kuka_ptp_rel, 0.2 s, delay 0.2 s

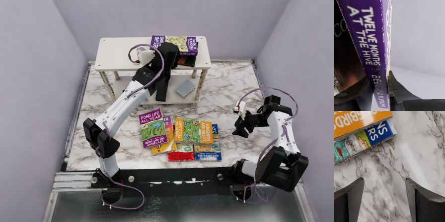R joints -24 71 53 -68 -42 -84, 216 -304 123, 30 59 -75, 89 -46 -1, 64. L joints -41 103 113 -29 -34 -102, 446 2 398, 95 -9 -28, 28 -3 96, 19. Camera -146 52 945, 49 -2 -87, -3 -100 0

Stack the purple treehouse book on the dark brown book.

R: GRIP(64.6)
L: PTP_REL {A1 0.65, A2 4.22, A3 8.87, A4 -8.91, A5 1.45, A6 -1.68}
L: GRIP(35.8)
